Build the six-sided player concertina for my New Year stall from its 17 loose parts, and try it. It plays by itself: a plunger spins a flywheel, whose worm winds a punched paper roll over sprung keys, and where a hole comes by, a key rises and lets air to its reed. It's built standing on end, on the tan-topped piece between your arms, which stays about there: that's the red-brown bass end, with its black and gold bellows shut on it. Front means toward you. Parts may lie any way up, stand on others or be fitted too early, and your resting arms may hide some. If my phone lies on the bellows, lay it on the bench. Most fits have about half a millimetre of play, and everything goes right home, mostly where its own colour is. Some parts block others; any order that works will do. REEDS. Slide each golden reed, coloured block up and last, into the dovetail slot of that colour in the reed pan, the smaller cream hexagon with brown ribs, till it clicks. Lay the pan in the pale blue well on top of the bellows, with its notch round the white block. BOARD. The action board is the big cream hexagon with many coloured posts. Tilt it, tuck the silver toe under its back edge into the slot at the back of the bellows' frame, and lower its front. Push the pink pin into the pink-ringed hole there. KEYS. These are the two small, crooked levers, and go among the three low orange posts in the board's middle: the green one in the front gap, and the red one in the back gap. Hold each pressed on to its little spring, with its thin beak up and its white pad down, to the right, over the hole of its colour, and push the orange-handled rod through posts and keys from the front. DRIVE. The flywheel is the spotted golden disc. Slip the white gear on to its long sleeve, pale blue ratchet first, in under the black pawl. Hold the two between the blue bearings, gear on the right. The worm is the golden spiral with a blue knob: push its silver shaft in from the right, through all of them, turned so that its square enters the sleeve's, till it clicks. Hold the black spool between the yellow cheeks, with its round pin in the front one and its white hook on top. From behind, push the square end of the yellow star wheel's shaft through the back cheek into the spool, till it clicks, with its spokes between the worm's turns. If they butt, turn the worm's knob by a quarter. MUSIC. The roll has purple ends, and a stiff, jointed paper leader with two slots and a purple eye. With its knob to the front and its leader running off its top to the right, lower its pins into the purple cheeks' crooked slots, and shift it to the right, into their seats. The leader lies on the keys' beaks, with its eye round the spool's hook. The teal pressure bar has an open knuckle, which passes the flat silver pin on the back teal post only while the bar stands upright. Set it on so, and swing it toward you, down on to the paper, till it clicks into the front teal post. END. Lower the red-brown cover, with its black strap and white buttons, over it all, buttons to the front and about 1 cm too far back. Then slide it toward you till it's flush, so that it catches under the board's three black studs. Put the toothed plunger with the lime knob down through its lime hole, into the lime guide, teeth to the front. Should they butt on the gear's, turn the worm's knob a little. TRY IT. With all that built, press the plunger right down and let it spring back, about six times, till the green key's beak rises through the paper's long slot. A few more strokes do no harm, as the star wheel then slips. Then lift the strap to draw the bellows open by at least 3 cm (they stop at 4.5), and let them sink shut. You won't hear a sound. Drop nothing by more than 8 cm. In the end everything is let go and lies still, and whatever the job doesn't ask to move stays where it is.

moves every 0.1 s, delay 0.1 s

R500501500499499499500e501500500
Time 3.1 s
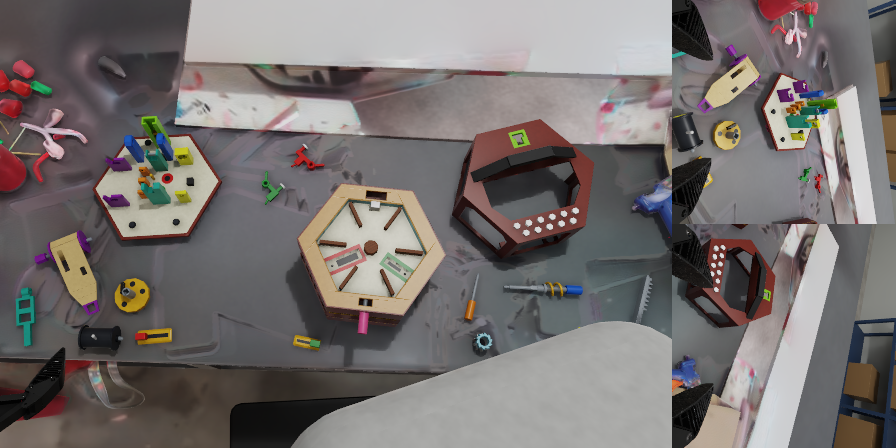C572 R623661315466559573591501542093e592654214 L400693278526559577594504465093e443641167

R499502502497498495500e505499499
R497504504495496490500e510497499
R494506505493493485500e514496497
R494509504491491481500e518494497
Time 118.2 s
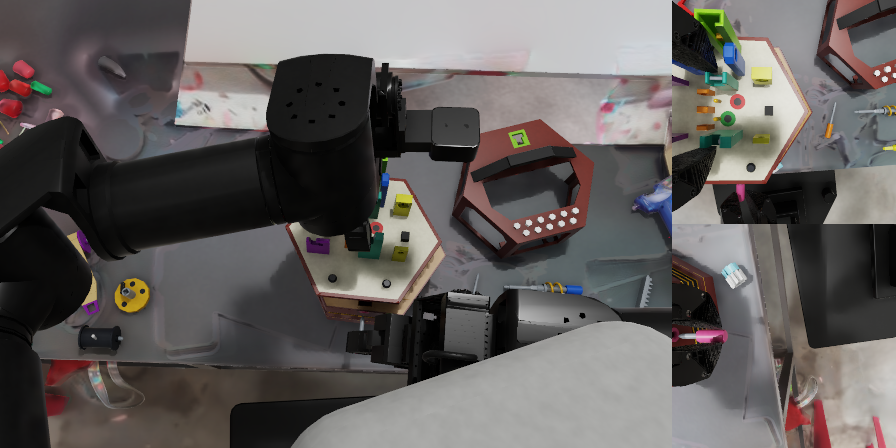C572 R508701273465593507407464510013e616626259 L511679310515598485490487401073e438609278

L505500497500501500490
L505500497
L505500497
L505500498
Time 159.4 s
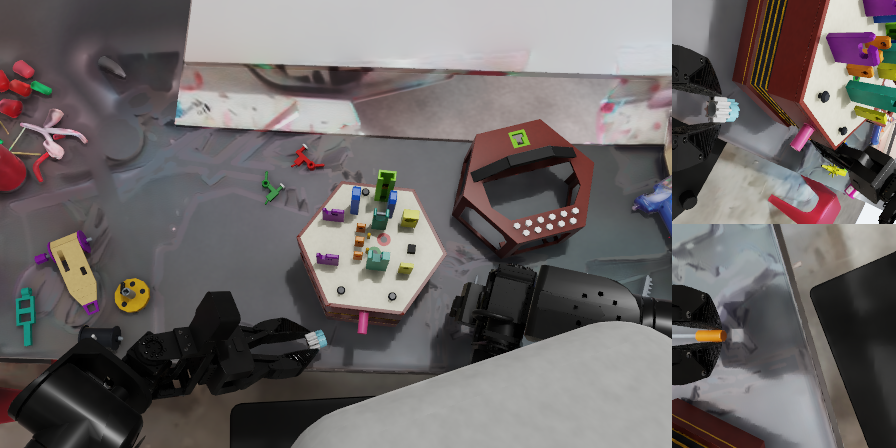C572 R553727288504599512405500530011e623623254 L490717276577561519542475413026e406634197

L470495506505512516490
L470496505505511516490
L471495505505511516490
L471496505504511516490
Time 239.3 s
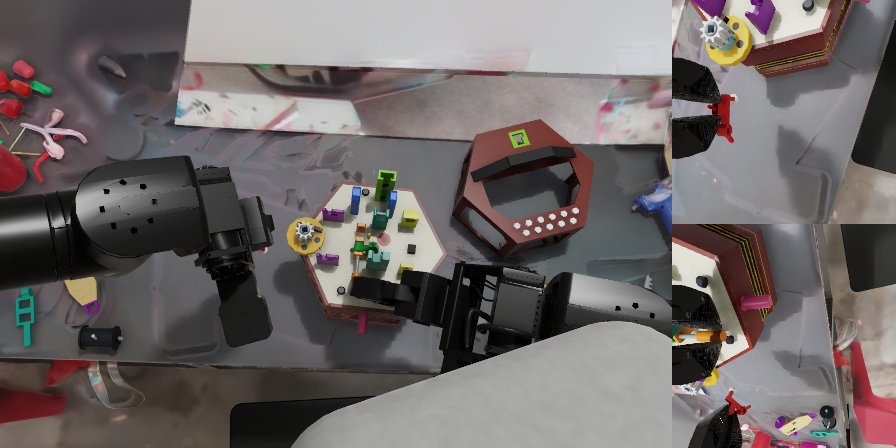C572 R506692292441576526423437509011e626621254 L471690307500599517403504477010e403586262

L522445505501508499491
L530450506502508499491
L537455506502508499491
L540474503501508500491
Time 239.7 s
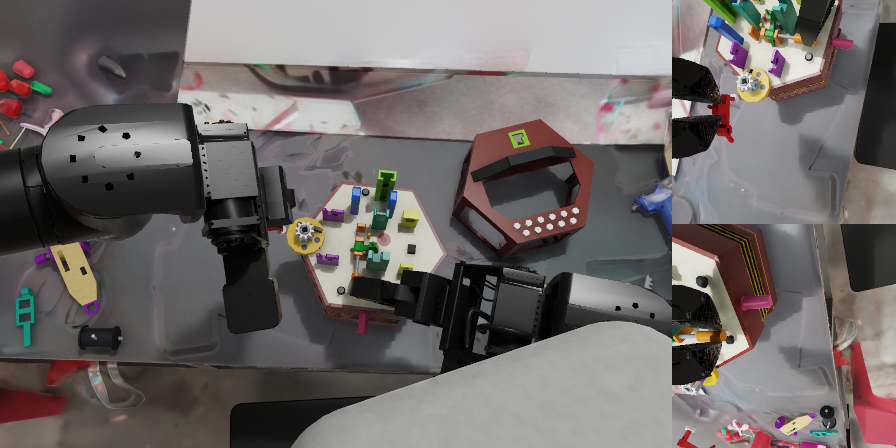C572 R506692292441576526423437509011e626621254 L481670308503599517401505488010e404580264

L540490505501507500491
L537499503501505500491
L535508503501505500491e526512518
L533516502500505500491e526516517
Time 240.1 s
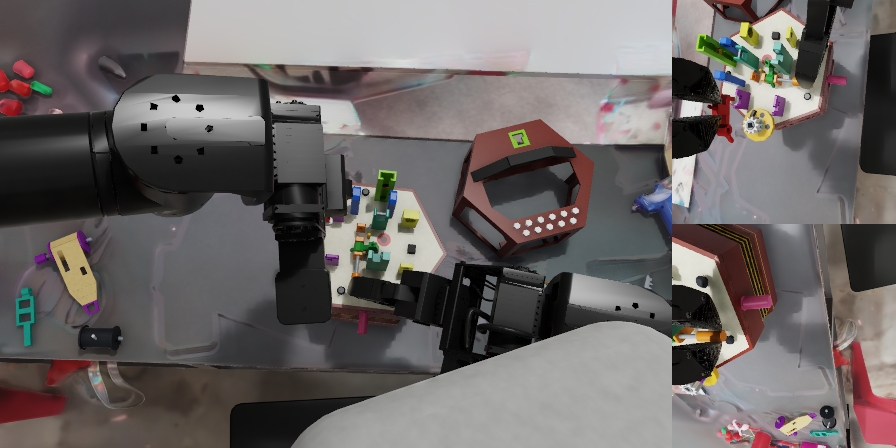C572 R506692292441576526423437509011e626621254 L496666310504598518400505497010e414578272

L532520501500505500491
L529521502500505500491
L523522502500505500491
L516521502500504500491
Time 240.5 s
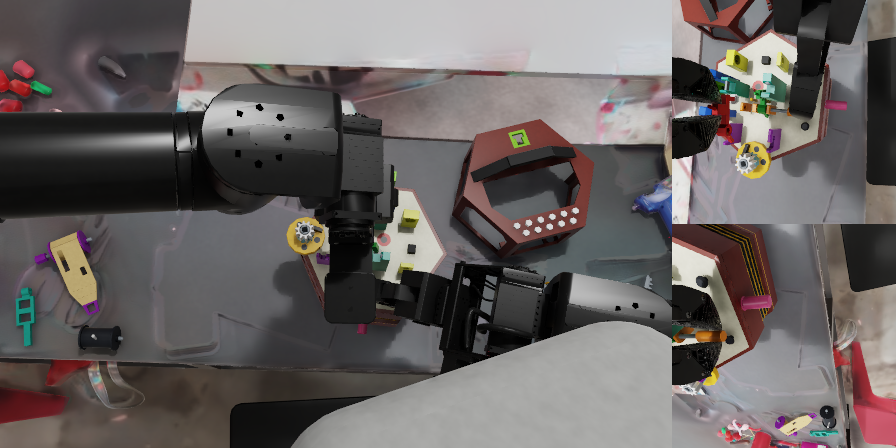C572 R506692292441576526423437509011e626621254 L508674310506598517400505504010e424584278

L513517501500503500491
L510512501
L507511501501502500491
L504510502
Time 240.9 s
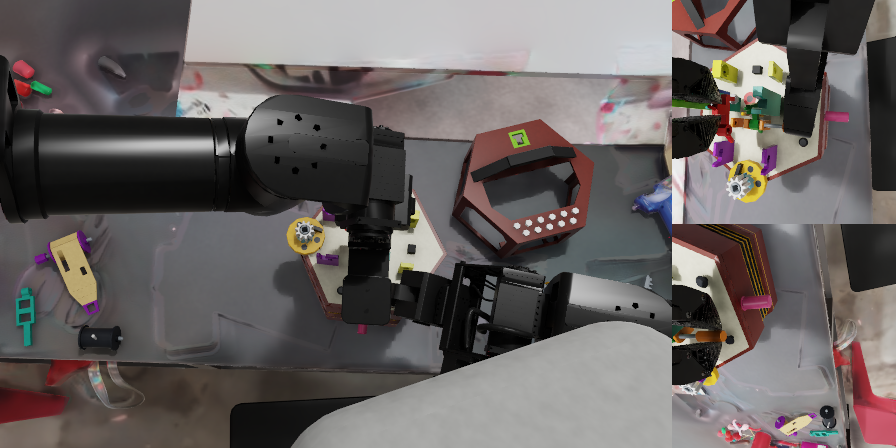C572 R506692292441576526423437509011e626621254 L513680311507598517400506508010e430587281

L501510501
L501508502
L502507502
L502505502
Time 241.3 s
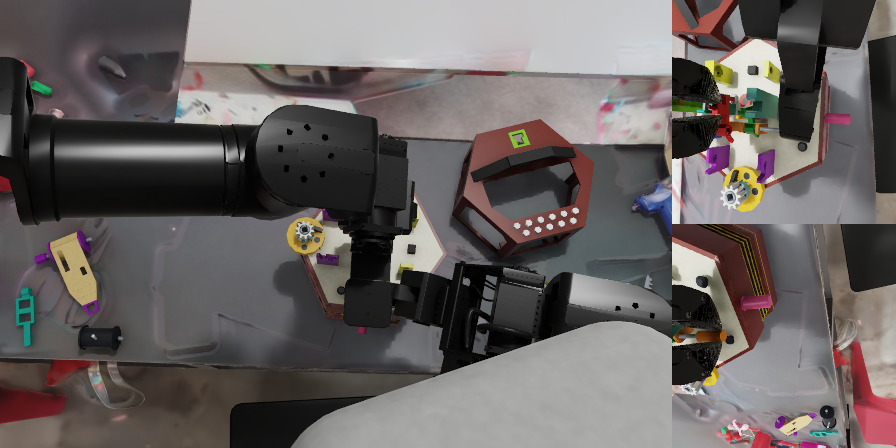C572 R506692292441576526423437509011e626621254 L514683311507598517401506509010e431588281

L501505501
L501506502
L501505502
L501502502
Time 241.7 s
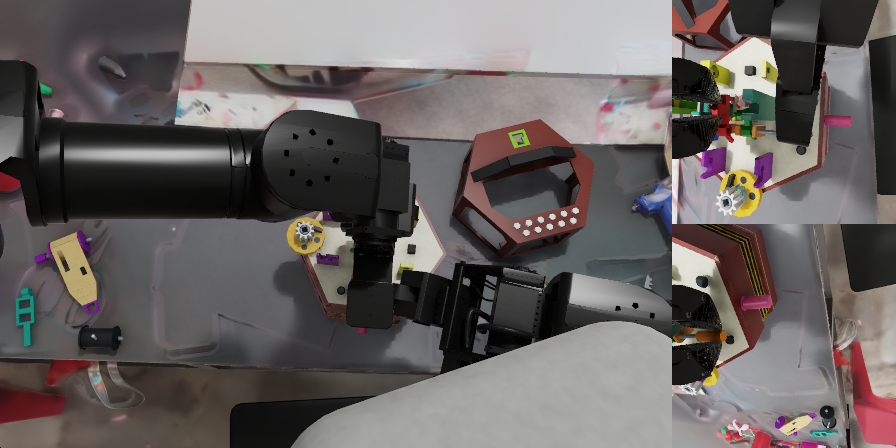C572 R506692292441576526423437509011e626621254 L515685311507598517401506509010e432589281

L500500502
L500500502
L500500502
hold
hold
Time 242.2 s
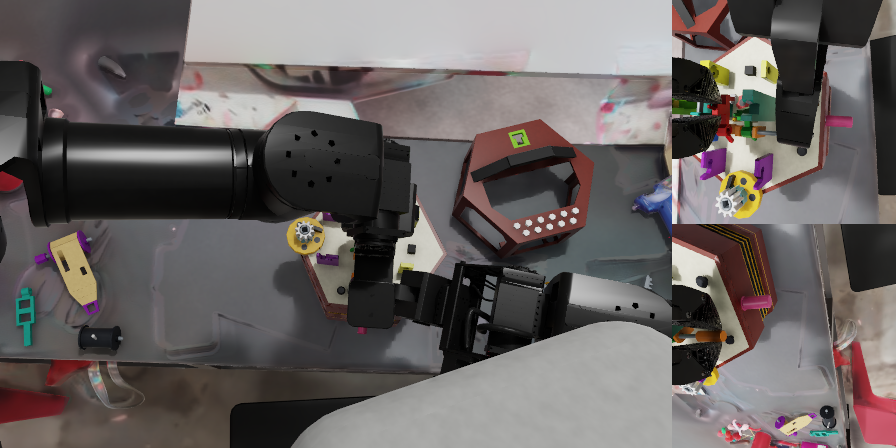C572 R506692292441576526423437509011e626621254 L515685311507598517401505509010e432590282

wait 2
L500501500499502500491
L500502501
L499503501
L500504499
L500504499
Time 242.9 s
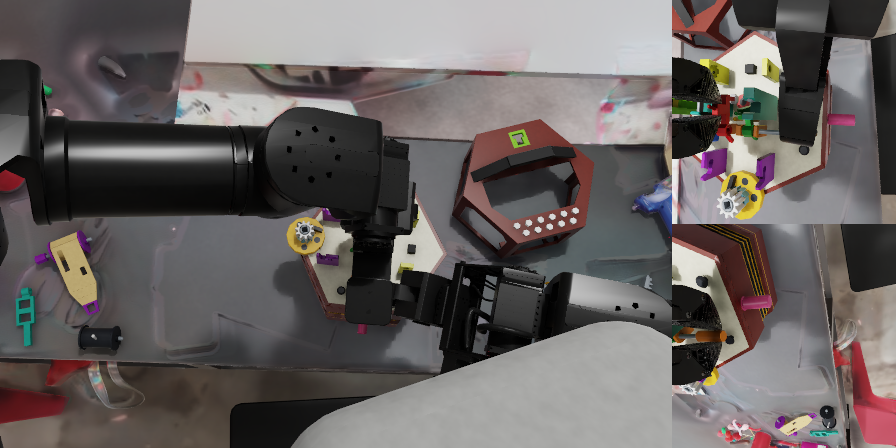C572 R506692292441576526423437509011e626621254 L515686312507598517401505510010e432590282

L500504499
L500504500
L501505499
L501503499
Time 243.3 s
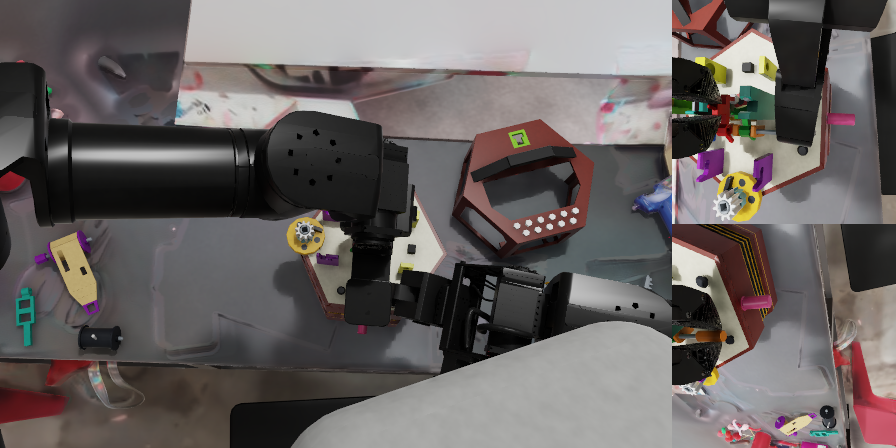C572 R506692292441576526423437509011e626621254 L515688312507598516401505510010e433590282

hold
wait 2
L500503500
L500505500
L499506500
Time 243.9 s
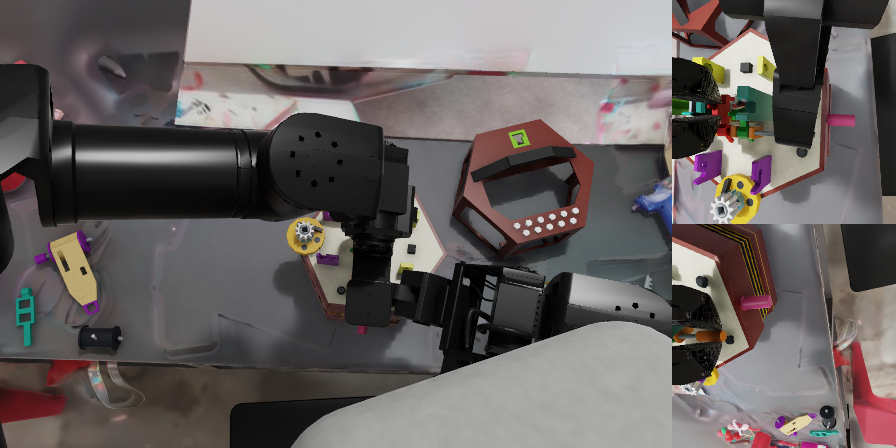C572 R506692292441576526423437509011e626621254 L515689311507598516401506511010e433591282

L500504500
L500502500
hold
hold
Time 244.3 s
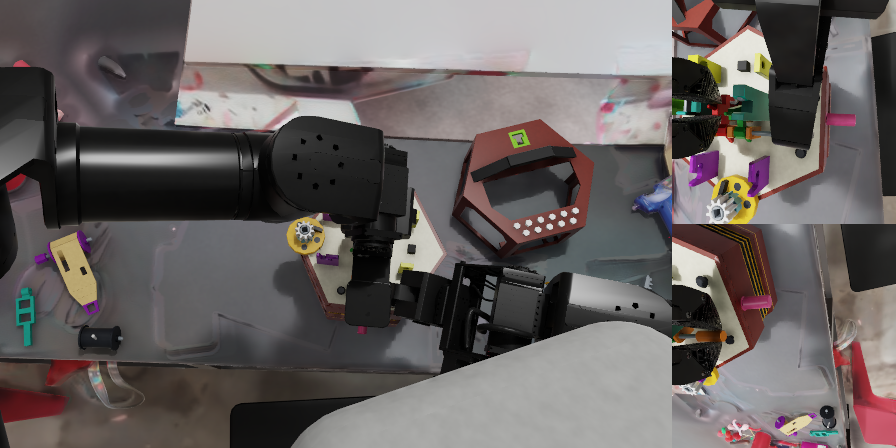C572 R506692292441576526423437509011e626621254 L515690311507598516401506511010e433592282

hold
R500500502
R500500504
R501500505
R501500506
R501500506
R501500506
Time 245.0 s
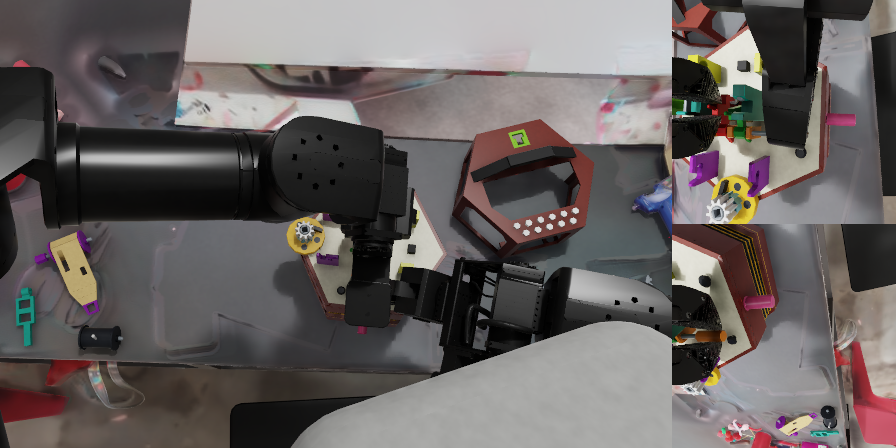C572 R506692293440576525423437509011e626620254 L515690311507598516401506511010e433592282

R502500507
R502500506
R501500505
R501500504
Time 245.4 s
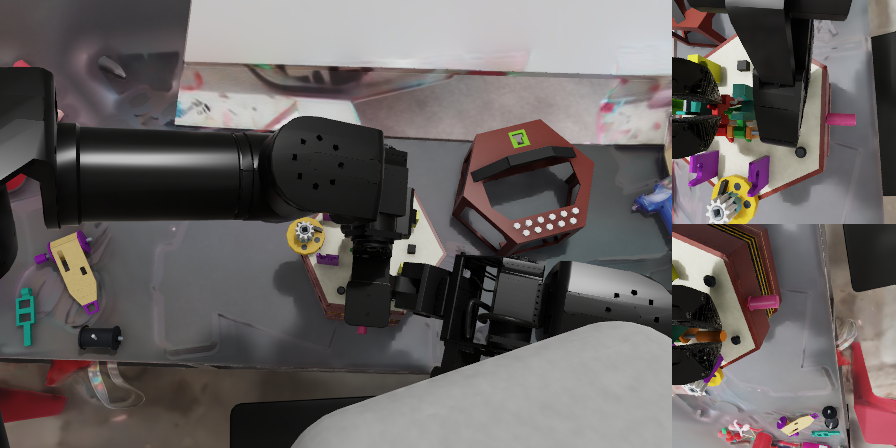C572 R506692294440576525423437509011e626620255 L515690311507598516401506511010e433592282

R501500503
R501500503
R501500503
R501500503
R501500502
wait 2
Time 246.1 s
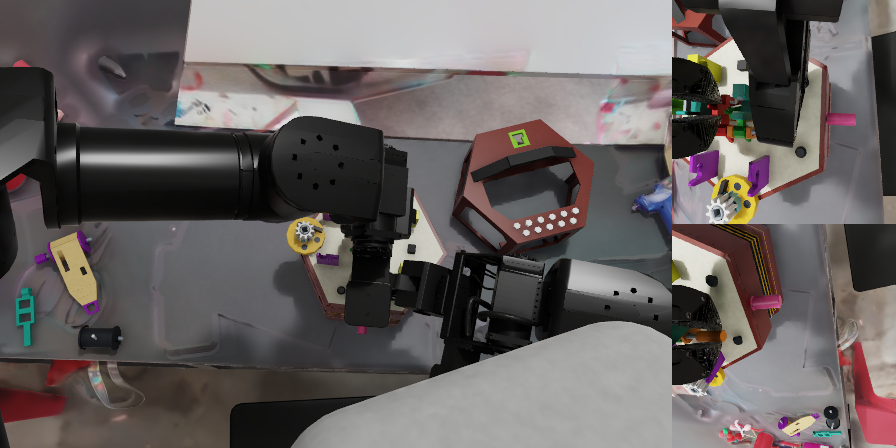C572 R506692295440576525423437509011e625620255 L515690312507598516401505511010e433592282

hold
L500500500500500500514
L500500500500500500509
L500500500500500500507
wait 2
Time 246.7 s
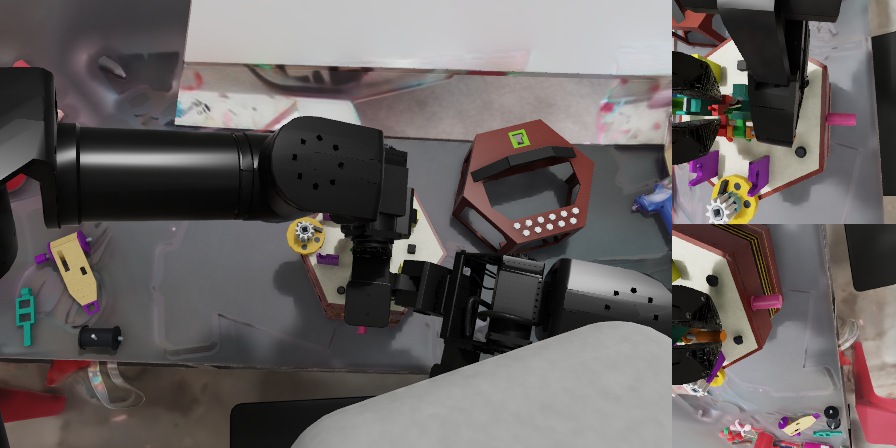C572 R506692295440576525423437509011e625620255 L515690312507598516401505511018e433592282

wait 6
R500500502
R501500504
R501500505
R501500506
R501500507
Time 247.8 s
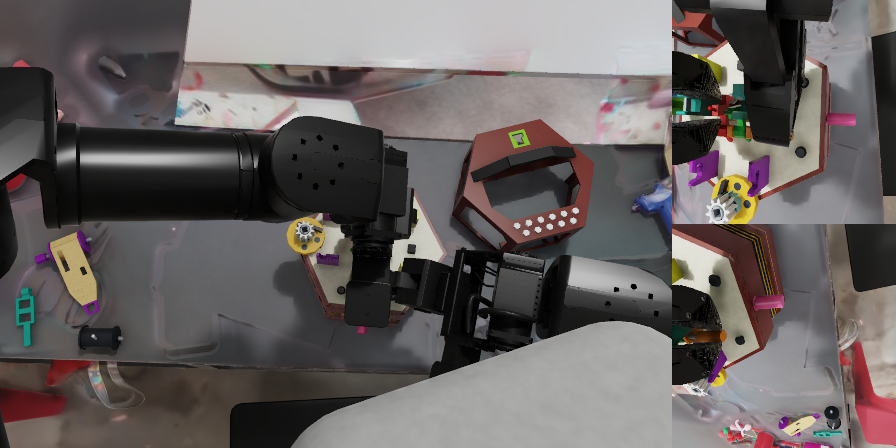C572 R507692295440576525423437509011e625620255 L515690312507598516401505511018e433592282

R501500507
R501500507
R502500507
R501500505
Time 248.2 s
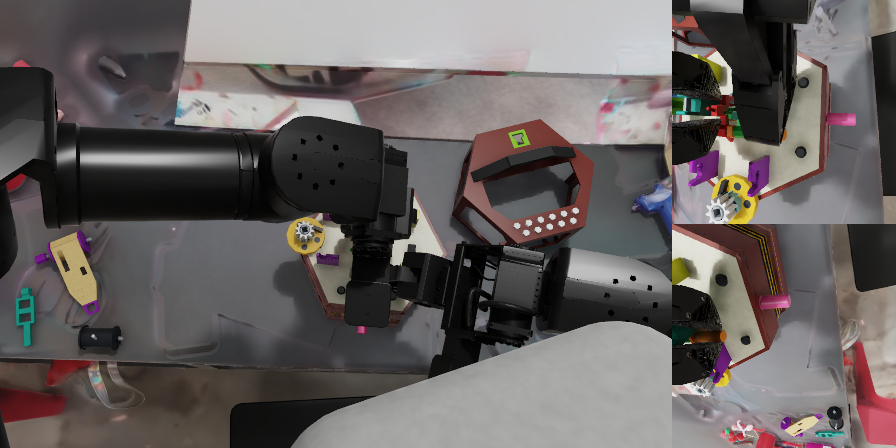C572 R507692297440576525423437509011e625619256 L515690312507598516401505511018e433592282

R501500504
R501500503
R501500503
R501500502
R501500502
R501500502
R501500502
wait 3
R500500501501500499514
R500500501501500499510
R500500501500500500508
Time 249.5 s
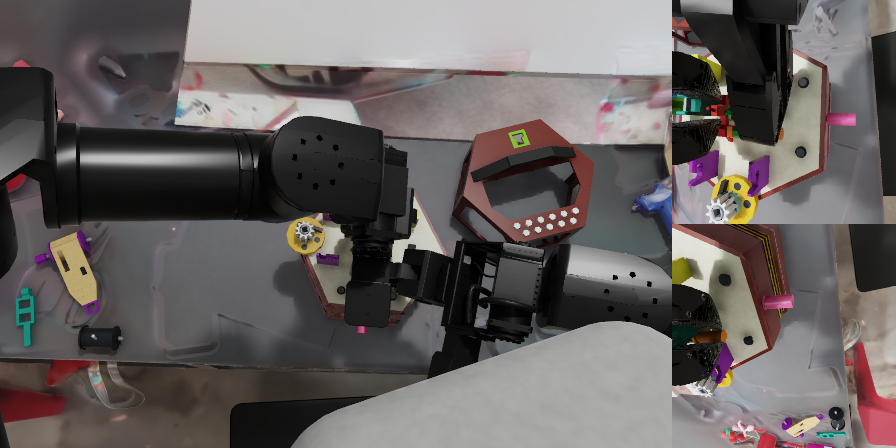C572 R507692298441576526423437509015e625619256 L515690312507598516401505511018e433592282

hold
hold
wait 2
R503495498
R506490496
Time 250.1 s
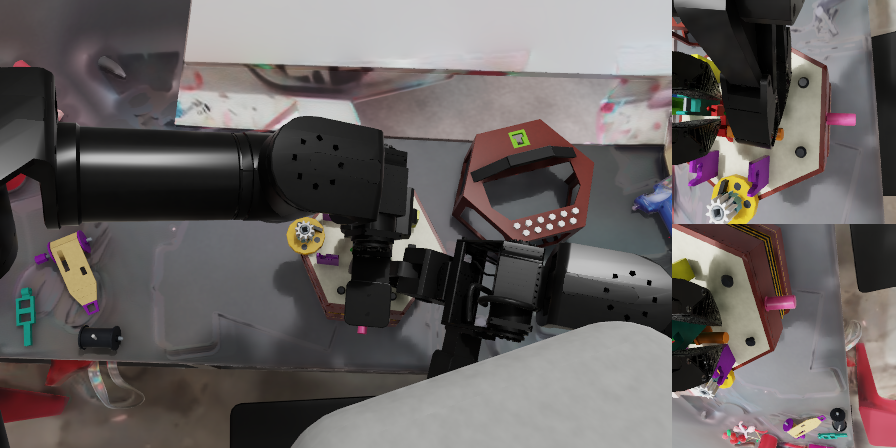C572 R507692299441576526423437509019e625619256 L515690312507598516401505511018e433592282

R508487495
R507487494
R507488493
R506489492
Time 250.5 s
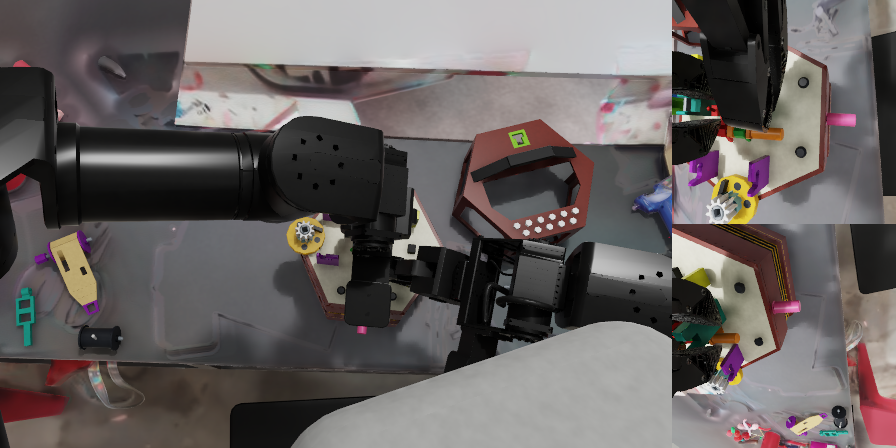C572 R511687298441576526423437509020e629616254 L515690312507598516401505511018e433592282

R502494493
R499498495
R498500495
R498500495
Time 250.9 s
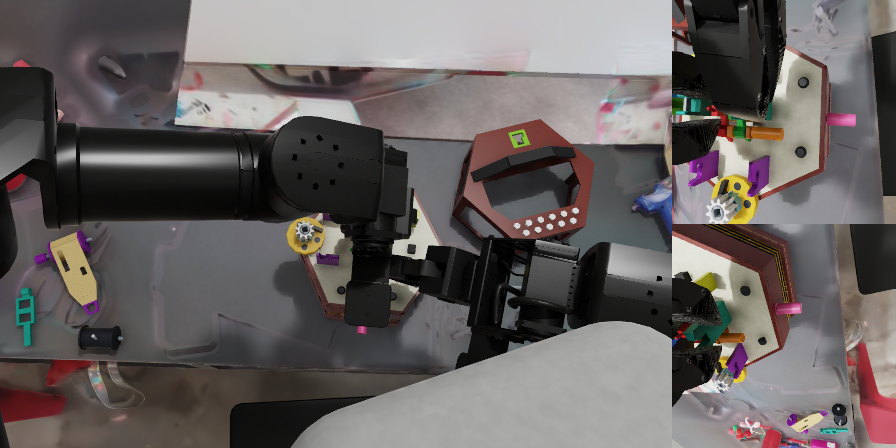C572 R513685298441576527423437509020e630614253 L515690312507598516401505511018e433592282

R498500495
R497500495
R498501496
R499501497
R499501498
R499501498
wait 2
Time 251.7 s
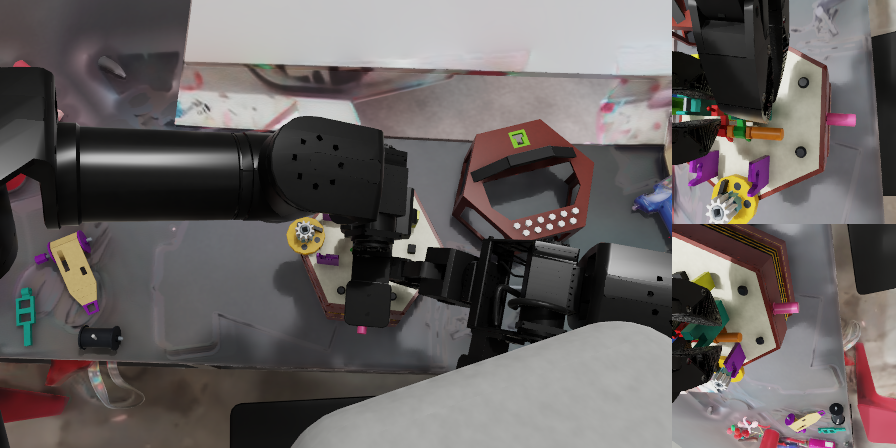C572 R513685297441576526423437509020e630614253 L515690312507598516401505511018e433592282

hold
hold
L497484497500500498500
L494468494501500496500
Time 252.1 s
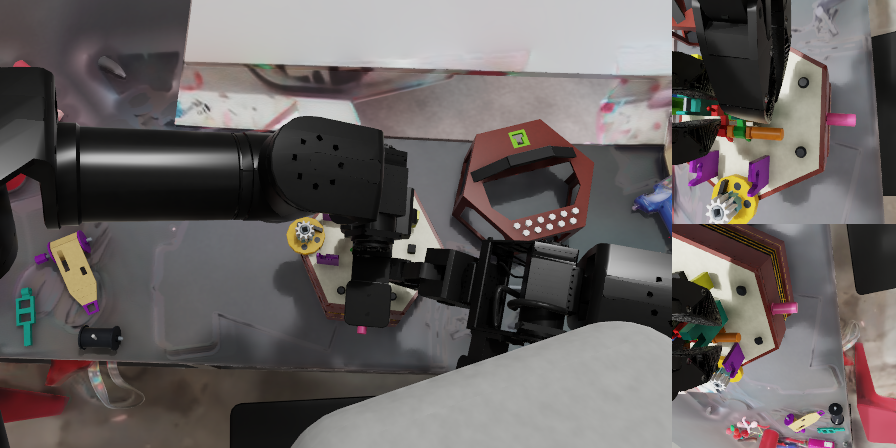C572 R512685296441576526423437509020e630614253 L515690311507598516401506511018e432591281

L489469496501498489500
L485480497500497483500
L478488499500496482500
L479488497500496482500
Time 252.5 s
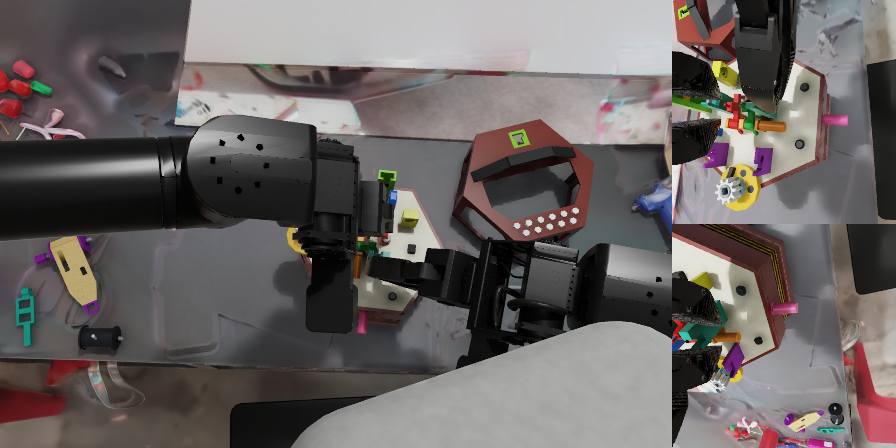C572 R512685296441576526423437509020e630614253 L510680310524595518403523509018e418589274

L479490497500496482500
L479491497500496482500
L477493497500496482500
L477495497500496482500
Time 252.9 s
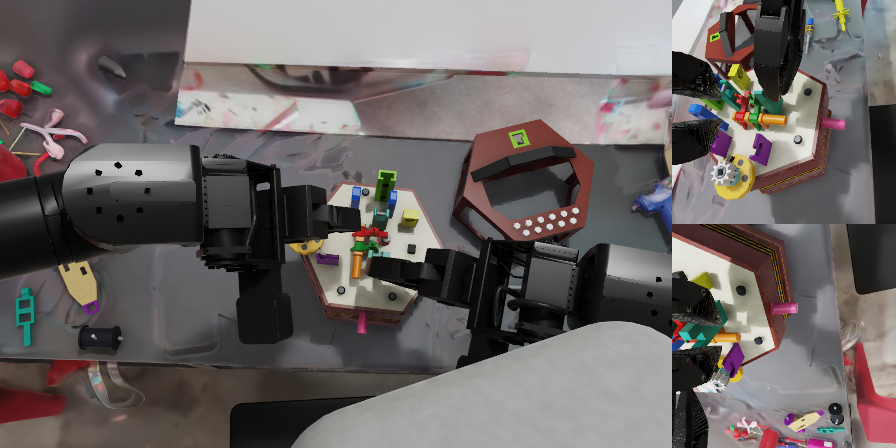C572 R512685296441576526423437509020e630614253 L503676308548585521412548505018e401590259

L476498497500495482500
L475501496499496482500
L474504497499496483505
L473506499500495483505
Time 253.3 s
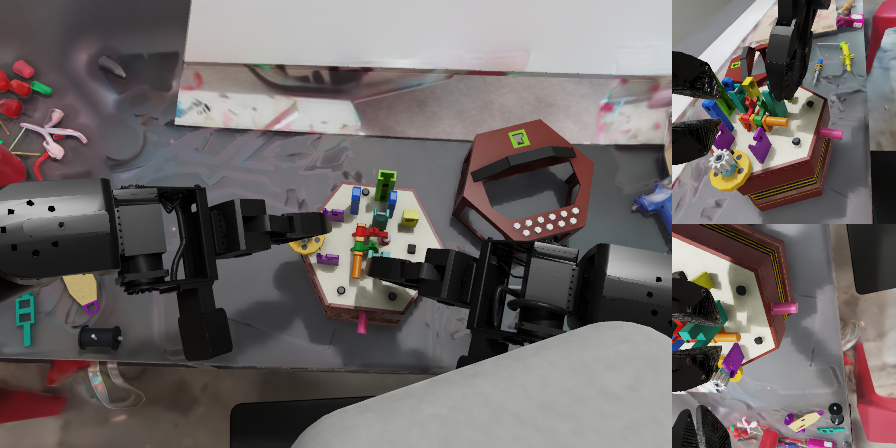C572 R512685296441576526423437509020e630614253 L496674307569568525429570502018e391591244

L476510497499495483505
L476514497499496483500
L478516497499496483500
L478519497499496484500
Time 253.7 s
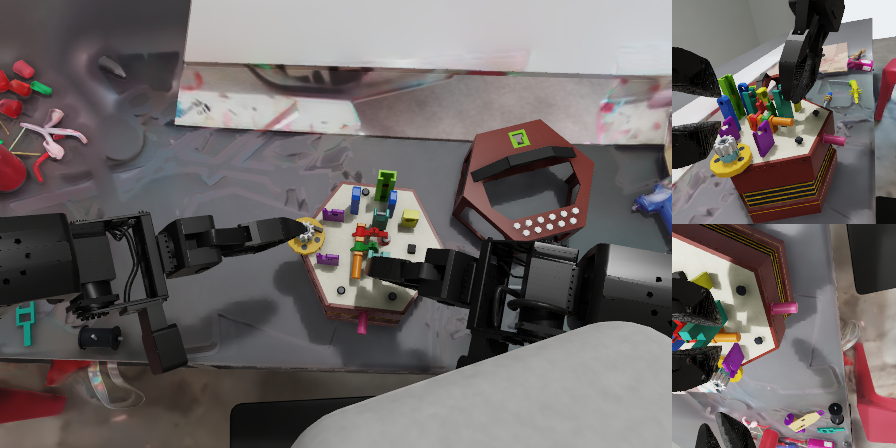C572 R512685296441576526423437509020e630614253 L488675306583547530450587501023e389594237

L481521497499496483500
L483522498499496483500e508524505
L485522497499496485500e510526506
L488518499499497487500
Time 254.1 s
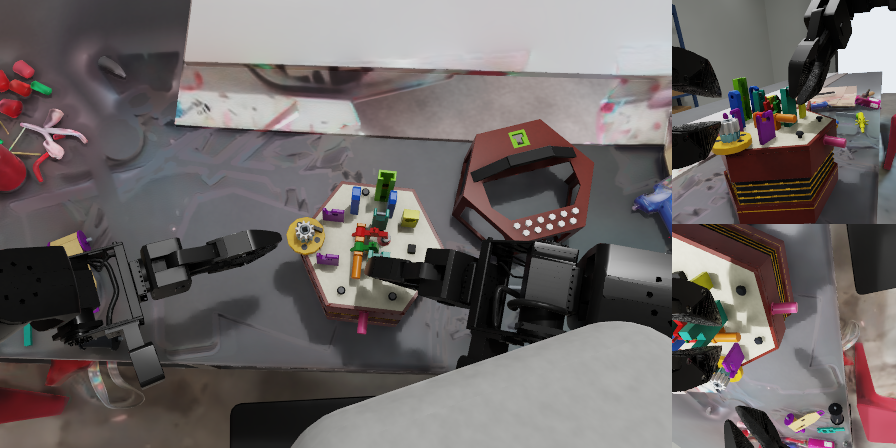C572 R512685296441576526423437509020e630614253 L481682305591524534474597499023e391601237

L492514500500498490500
L495510500499499495500
L496508499499499496500
L495505501500498494500
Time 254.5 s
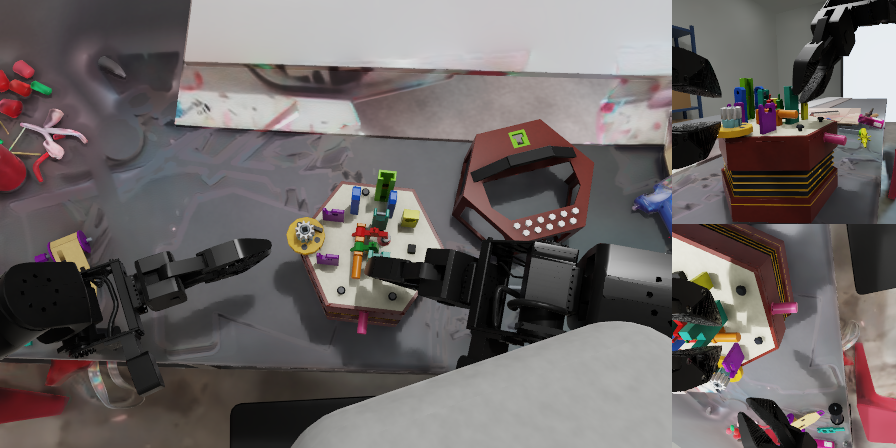C572 R512685296441576526423437509020e630614253 L478686304592512536487599499023e394608240

L495507500500498495500
L496507500500498496500
L496505500500499495500
L496506500499499495500
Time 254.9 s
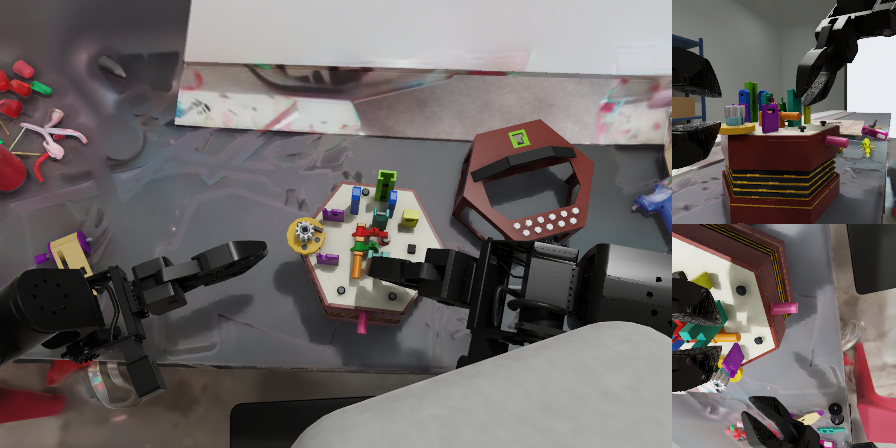C572 R512685296441576526423437509020e630614253 L476688304592505538495600500023e396611242

L496506501499499496500
L498504500
L499502500
hold
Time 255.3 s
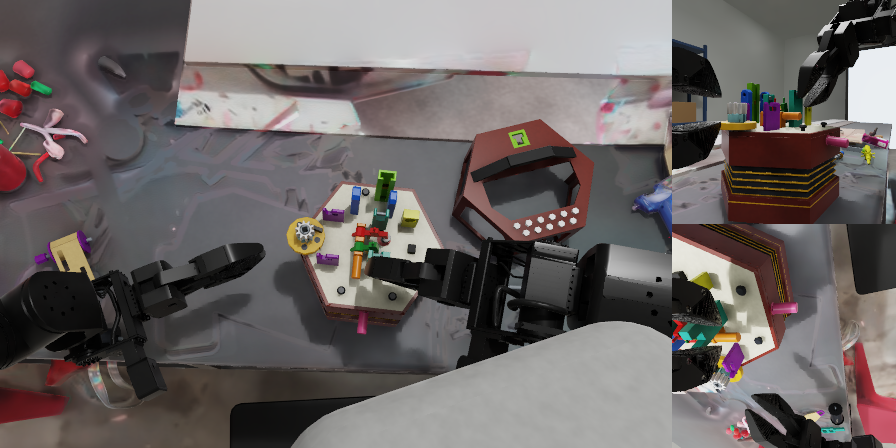C572 R512685296441576526423437509020e631614253 L475689304592501538499600500023e399614243

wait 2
R509499494496504498500e504500493
R528499478486510495500e512498479
R542498462479512492500e518493469
R537497465483509493500e516492474
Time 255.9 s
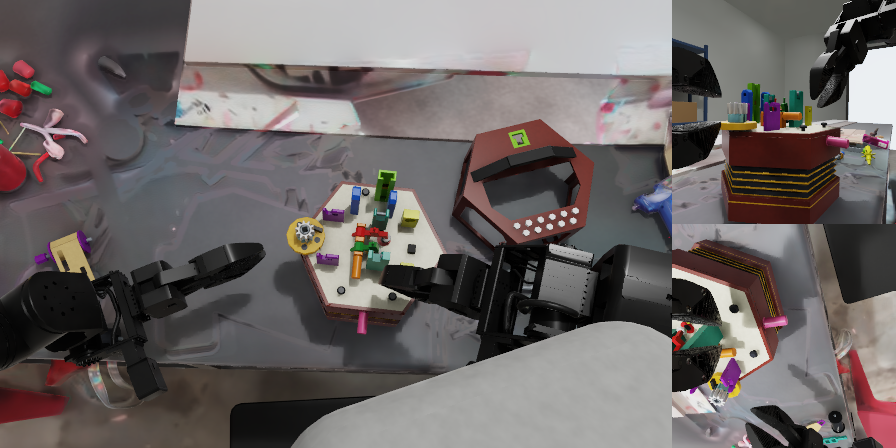C572 R520686290448583520421444523020e633614249 L475689304592501539499600500023e399614243

R516496483493504497500e508495487
R504498496
hold
hold
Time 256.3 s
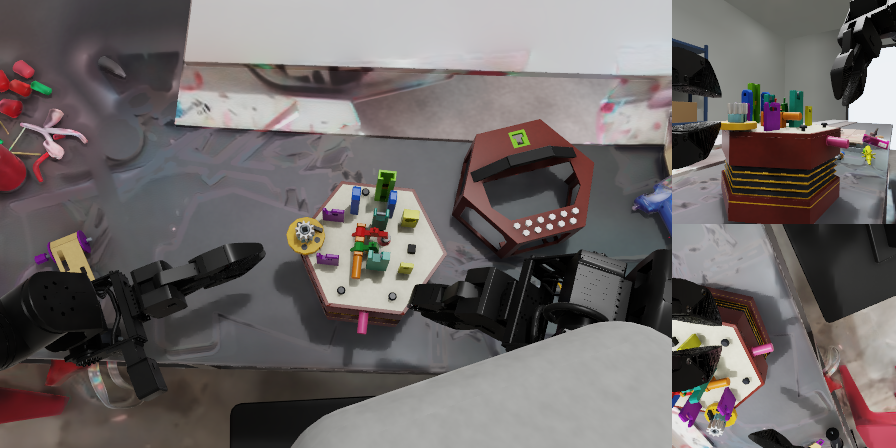C572 R527685284452587514420451533020e636612243 L475689304592501539499600499023e399614243

hold
R504503500499501499500e501499500
R511512499495502498500e501499499
R522525498489504497500e501498499
R534536498485508495500e501498499
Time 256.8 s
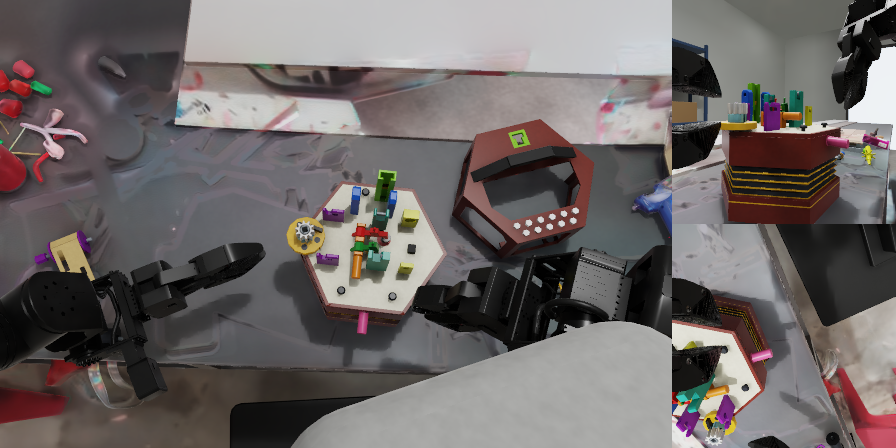C572 R529688283454588510419454537020e637612243 L475689304592501539499600499023e399614243

R543541497482511494500e502497498
R549543493478513494500e502497498
R554541494476516495500e502497498
R557536496476519497500e502497498
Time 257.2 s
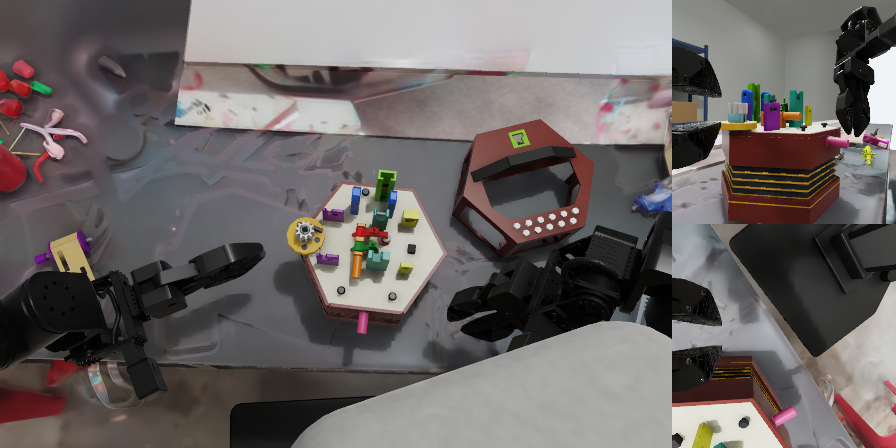C572 R546704281461592491424474560020e637611243 L475689304592501539499600499023e399614243

R558530499477522499500e503496498
R558524503479524500500e503496498
R557518508481526501500e502496498
R556511514484527502500e502496498
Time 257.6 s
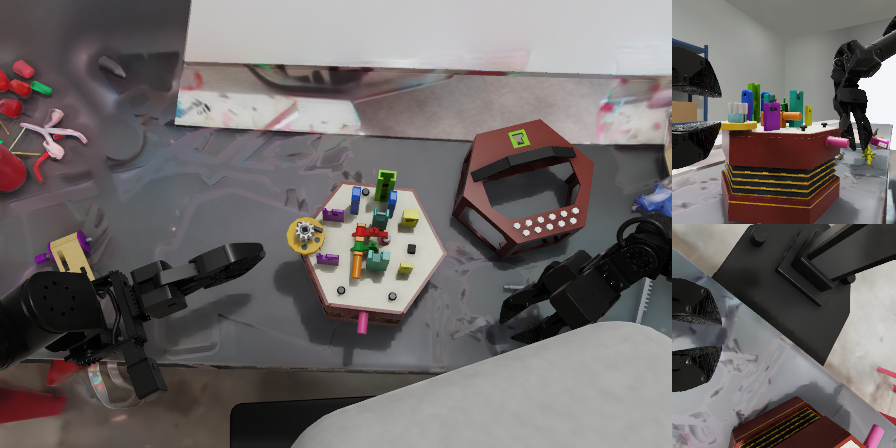C572 R567714281455586474447498585020e638610242 L475689304592501539499600499023e399614243

R556506520488527503500e502496498
R554502524492526503500e502497498
R553500525495524503500e502497498
R548497523497521502500e502498498
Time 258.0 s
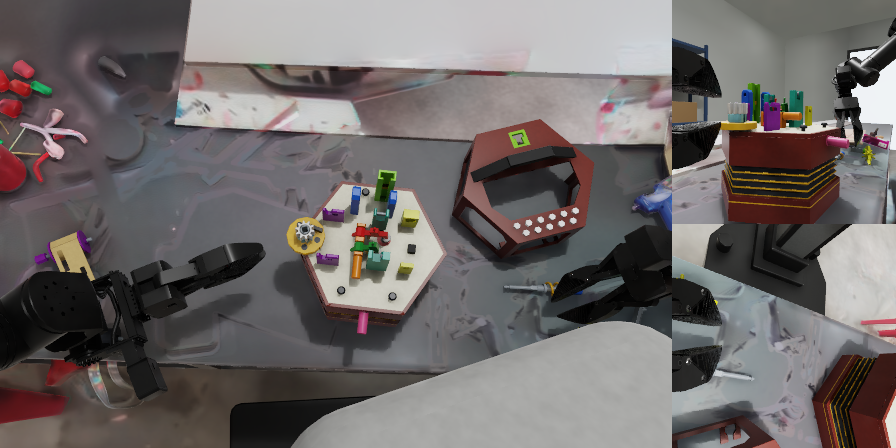C572 R587715290442579480482511598020e639609241 L475689304592501539499600499023e399614243

R543497520499518501500e502497498
R532496516500513501500e501498499
R522498509500508500500e500499500
R509498504500503500500e500500500
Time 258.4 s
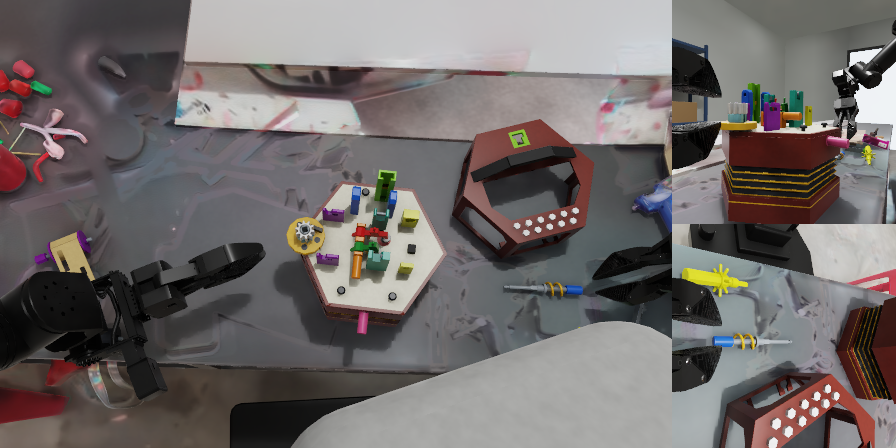C572 R601714298437577492504513599020e639608241 L475689304592501539499600499023e399614243

R502500501
R501500501
hold
hold
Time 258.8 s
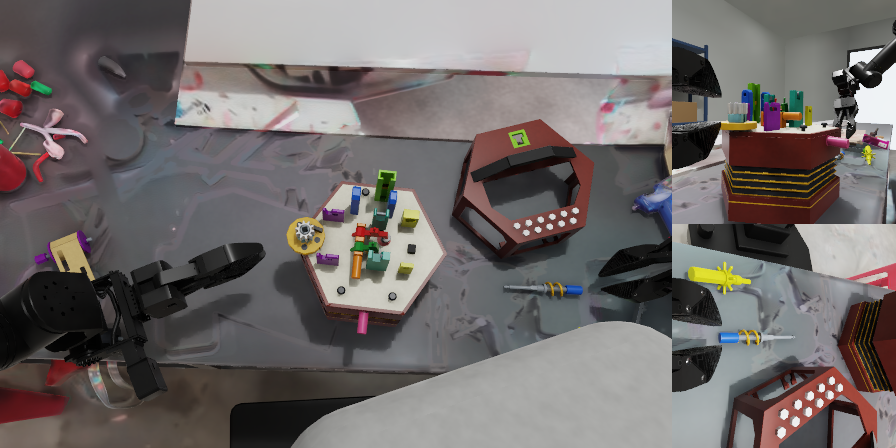C572 R603714299437577493505513599020e639608241 L475689304592501539499600499023e399614243

hold
hold
R498505500500500500512 L504503502
R495509500500500500512 L508506503
R494511499499500500509 L511507503
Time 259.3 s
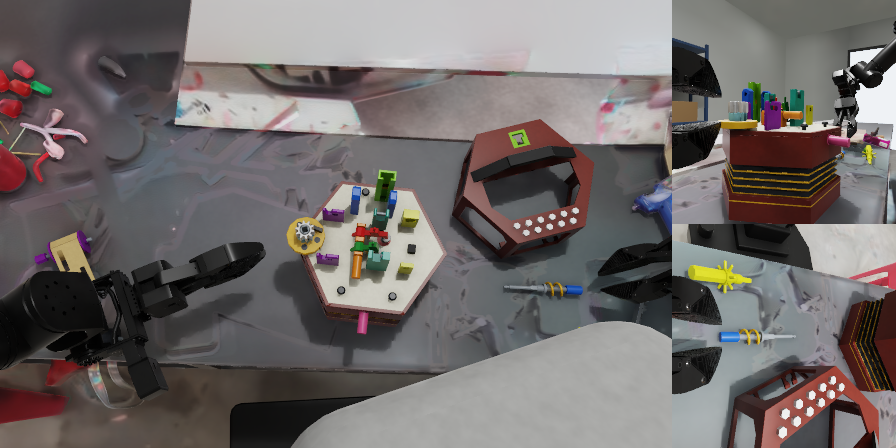C572 R602715299437577493505513599025e639609241 L476690305592501539499600499023e399615243

R495511499 L509506504
R496510498 L508505504
R496509498 L507505504
R497508498499500501500 L507504504500499499500
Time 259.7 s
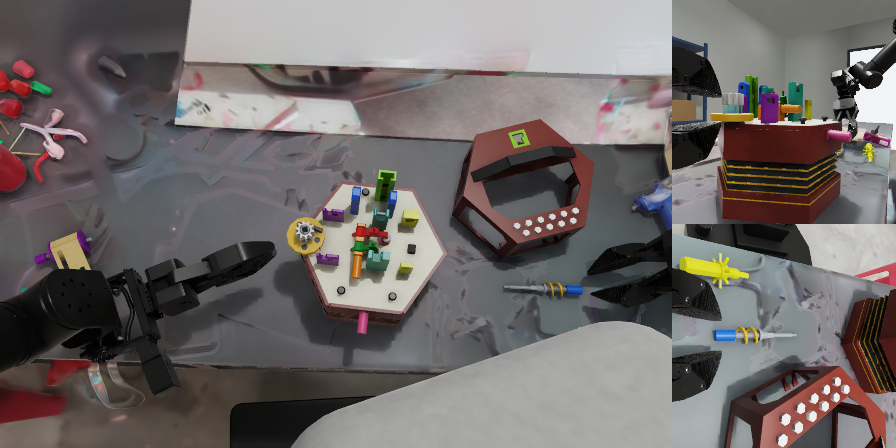C572 R600718299437577493505514599031e637611242 L479693306592501539499600499023e402617245

R497508498 L506503504
R498507498 L506503503
R498506499 L505502503
R498506499 L505502503
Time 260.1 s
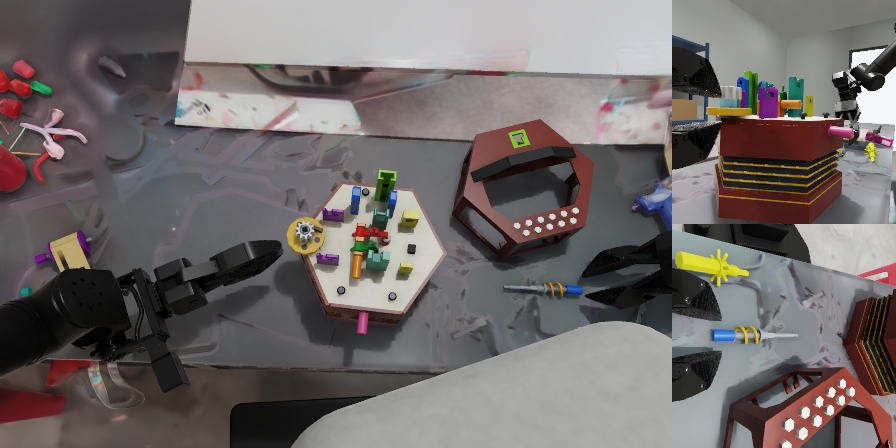C572 R599721299436576492505515599031e636614243 L481694307592500539500600499023e403619246

R498505498 L504501503
R498505498 L504500503
R497505498 L504500503
R497505498 L505500503
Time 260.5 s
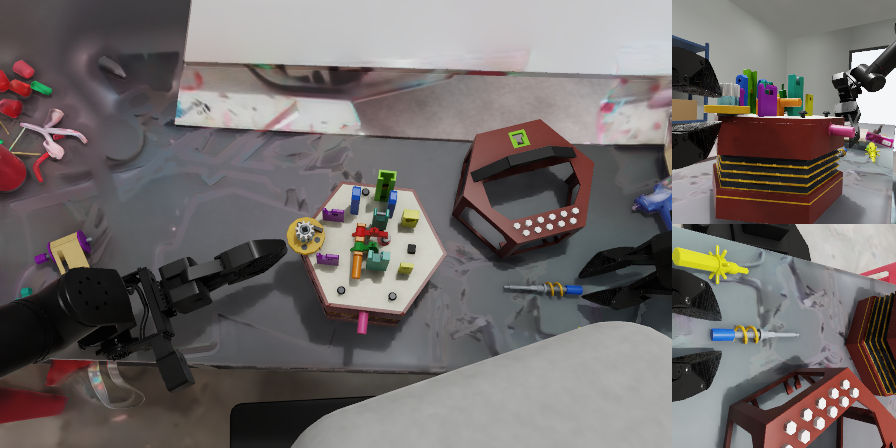C572 R598722299436576492505514599031e635615244 L483695307592500539500600499023e404620247

R497505498 L505500503
R497505499 L505499503
R497505499 L505499503
R498505498 L506499503
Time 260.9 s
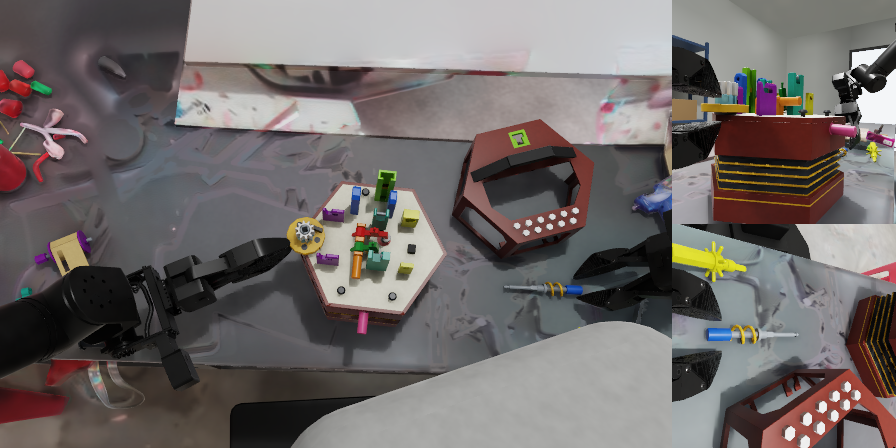C572 R597724299436576492505514599031e634616244 L484695308592500539500600499023e405620247

R498505498 L506499503
R498504498 L506499503
R498502499499500500469 L504499502501500500477
R499501499499500500469 L501499502501500500477
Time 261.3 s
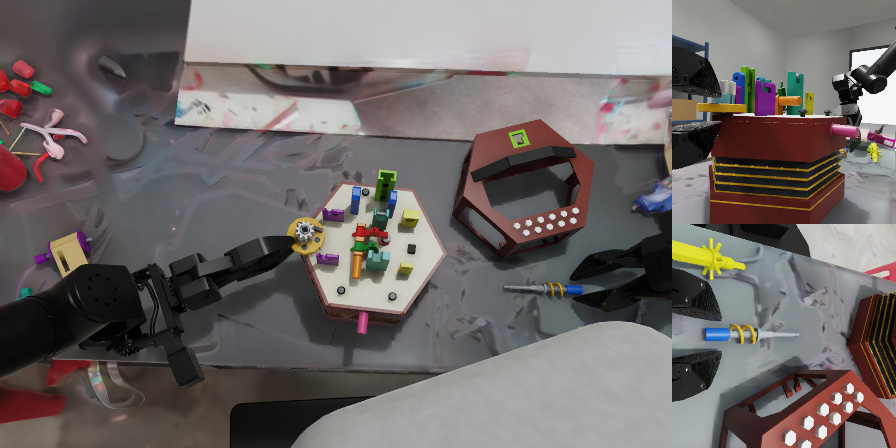C572 R596725298436576492505515599027e634617244 L486695309592500539500600499020e406621248

R500501499500500500478 L501499501500500500485
R500500500500500500487 L501500501500500500493
R500500500500500500487 L501500501500500500493
R501500499500500500487 L500500500500500500493
hold
R500500500
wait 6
R500494500
R500488500
